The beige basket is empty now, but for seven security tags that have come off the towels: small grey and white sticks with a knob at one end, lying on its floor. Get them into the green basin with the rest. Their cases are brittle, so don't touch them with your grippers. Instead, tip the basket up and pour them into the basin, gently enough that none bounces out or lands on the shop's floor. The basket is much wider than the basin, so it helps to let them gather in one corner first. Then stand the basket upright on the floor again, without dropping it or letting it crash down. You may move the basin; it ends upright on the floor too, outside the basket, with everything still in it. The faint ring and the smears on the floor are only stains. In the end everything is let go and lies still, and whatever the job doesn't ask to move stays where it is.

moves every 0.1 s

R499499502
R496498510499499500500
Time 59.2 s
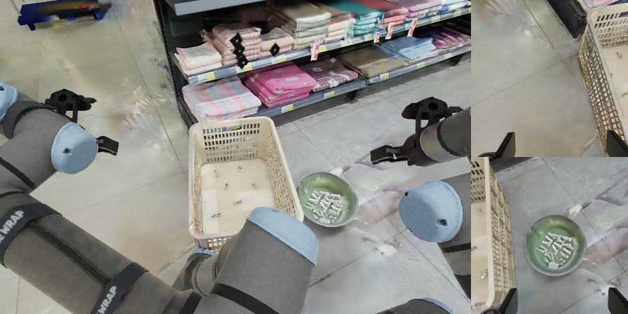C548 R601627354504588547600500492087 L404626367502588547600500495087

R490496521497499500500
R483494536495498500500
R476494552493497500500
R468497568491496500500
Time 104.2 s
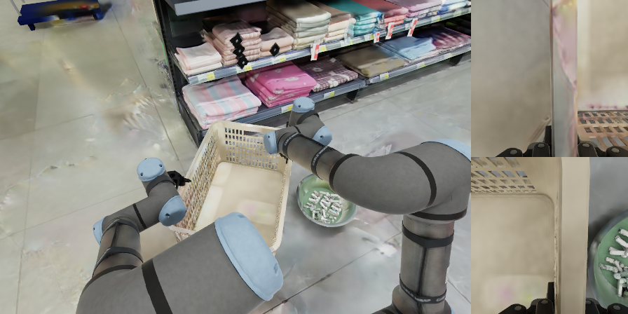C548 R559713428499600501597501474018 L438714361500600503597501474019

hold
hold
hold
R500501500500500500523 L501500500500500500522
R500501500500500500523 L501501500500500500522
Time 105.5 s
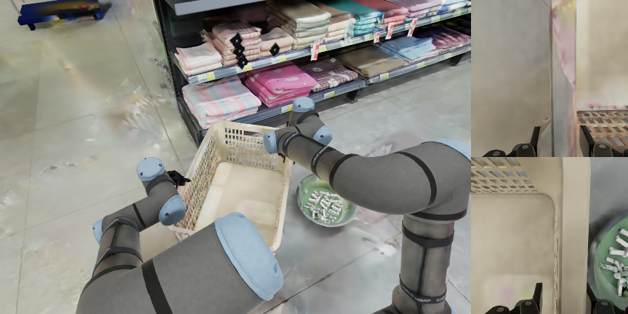C548 R559713428499600501597501474041 L438714361501600503597500474041

hold
hold
hold
R501494501501500500528 L500494500500500500528
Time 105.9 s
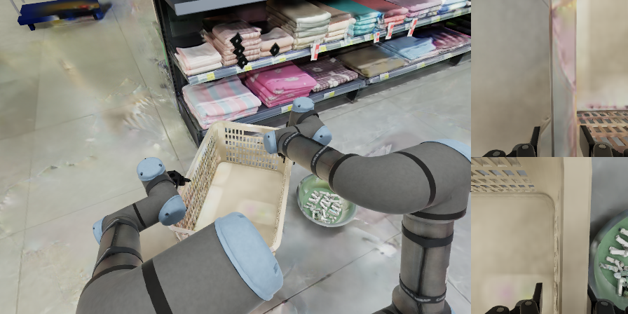C548 R559713428499600501597501474041 L438714361501600503597500474041

R501487501501500500528 L500488500500500500528
R501482501501500500528 L500483500500500500528
R501476500501500500528 L500478500500500501528
R501473500501500500514 L500476500500500500518
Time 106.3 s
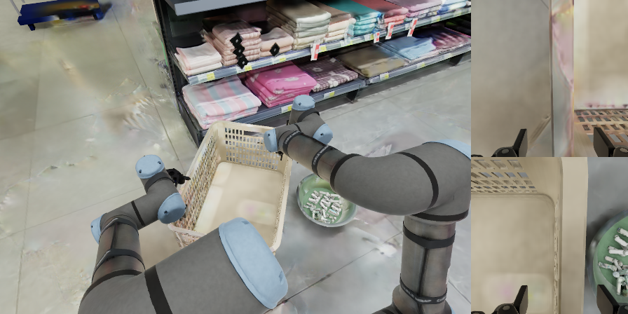C548 R559710428499600501597501474069 L438711361501600503596500474068

R501472500 L500475500
R500472500 L500475499
R500473501 L500475499
R500473501500500500517 L500475500501500500517
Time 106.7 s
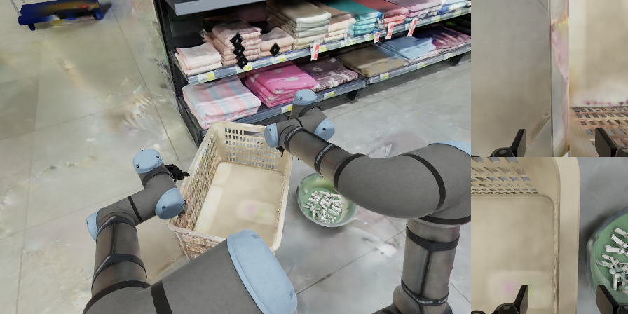C548 R559704428499600501597501474069 L438705361501600503596500474070

R500473501500500500517 L500475500501500500517
R500472500500500500517 L499474500500500500517
R500472500500500500517 L499474500500500500517
R501472500500500500505 L499474500500500500508
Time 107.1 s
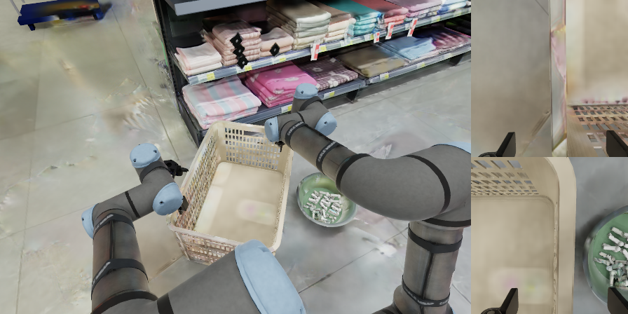C548 R559698428499600501597501474086 L438699361501600504596500474086

R501472500 L499474500
R501472500 L500474499
R500472500 L500475499
R500478500 L500481499
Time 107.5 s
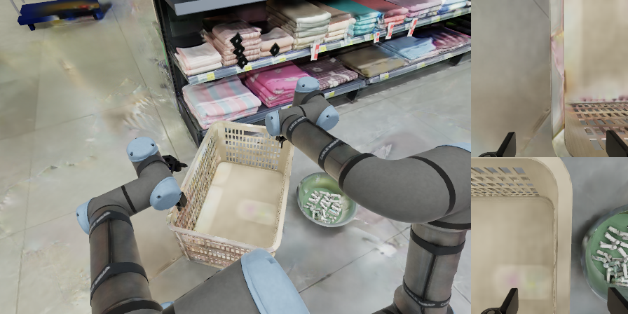C548 R559693428499600500597501474086 L438693361501600504596500474086

R500484500 L500487500
R500490500 L499492500
R500493500 L499496500
R500496500 L499498500
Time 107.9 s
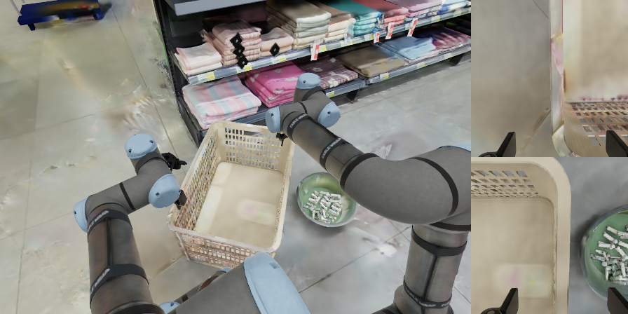C548 R559690428499600501597501474086 L438691361501600504596500474086

R500498500
hold
hold
hold
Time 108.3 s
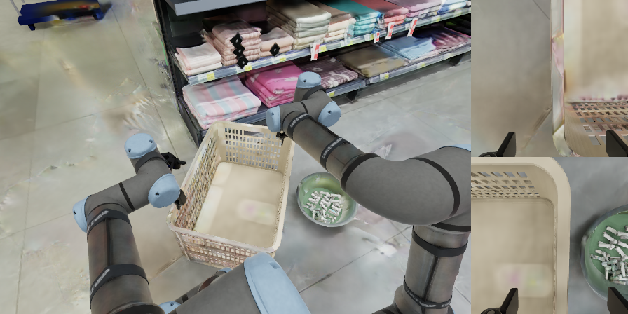C548 R559689428499600501597501474086 L438690361501600504596500474086

hold
hold
hold
hold
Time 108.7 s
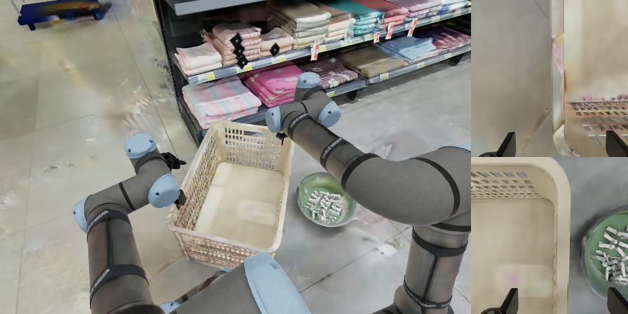C548 R559689428499600501597501474086 L438690361501600504596500474086

hold
hold
hold
hold
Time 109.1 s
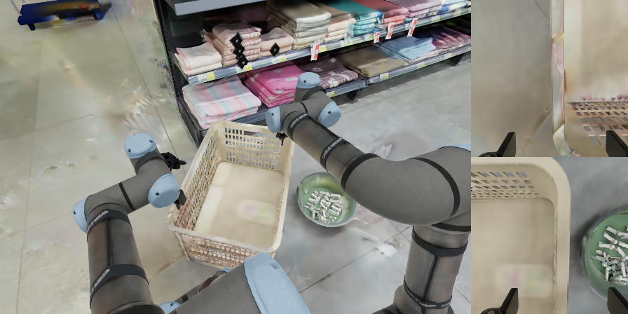C548 R559689428499600501597501474086 L438690361501600504596500474086

hold
hold
hold
hold
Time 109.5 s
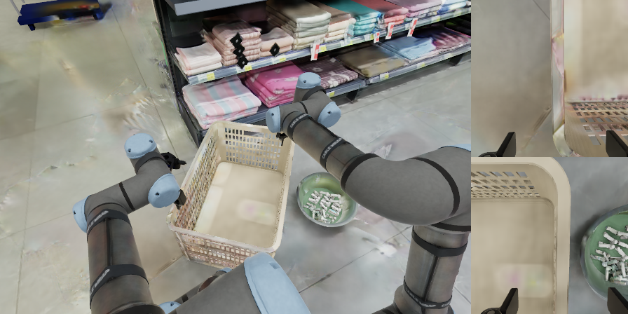C548 R559689428499600501597501474086 L438690361501600504596500474086

done
